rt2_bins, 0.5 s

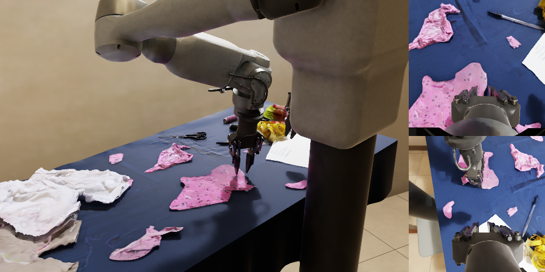R 256 -188 91, 10 37 -93, 97 -25 0, 23. L 295 -39 17, 17 -7 -98, -40 -92 0, 29. Camera -498 880 625, 66 -65 -39, -70 -71 0

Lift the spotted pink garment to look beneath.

0 128 128 128 128 128 128 192 140 131 161 128 130 120 170
